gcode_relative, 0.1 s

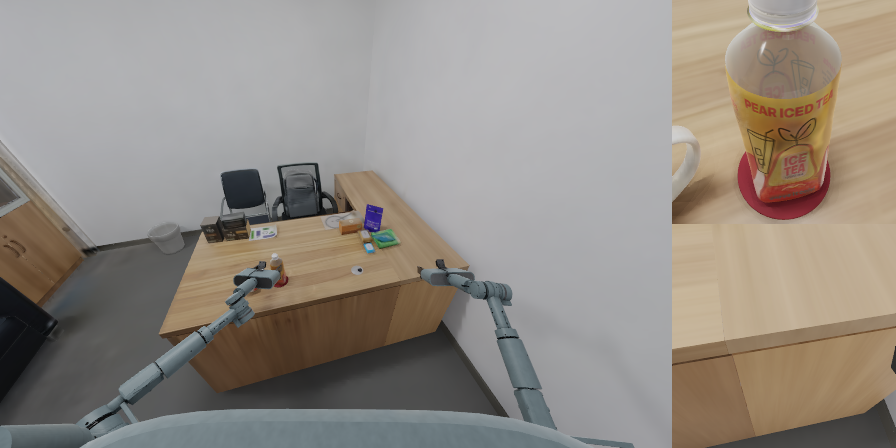R 657 -402 208, 80 1 -60, 2 -100 2, 88. L 707 309 165, 88 -9 -47, -10 -100 0, 88. Base. Camera 21 1 908, 81 1 -58, 1 -100 0

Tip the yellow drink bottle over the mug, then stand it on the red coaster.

T2 G91 G1 X-6.4 Y0.5 Z5.3 A-0.1 B-0.2 C-0.1 S87.6
